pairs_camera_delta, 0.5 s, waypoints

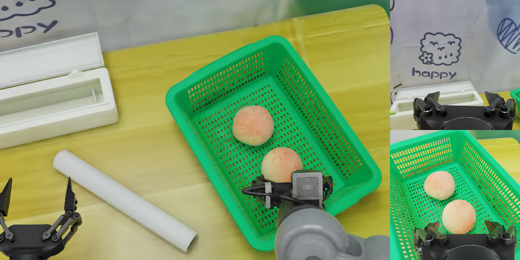R 166 82 1045, 4 -23 97, 100 -6 -5, 89. L -236 78 884, -2 -81 59, 100 -2 2, 89. Camera 1091, 0 -37 -93

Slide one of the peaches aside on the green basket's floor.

R: position x=-3 y=-10 z=+44 rotation rx=+0.0 ry=+0.2 rz=+0.0 grip=-5
